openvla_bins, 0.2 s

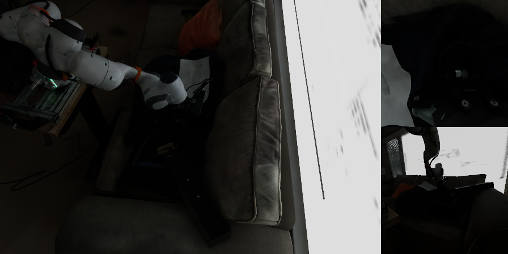R 0 -25 1401, 26 51 82, -25 86 -45, 21. Camera 1269, 0 -54 -84

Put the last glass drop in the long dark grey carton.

129 130 131 127 128 128 58
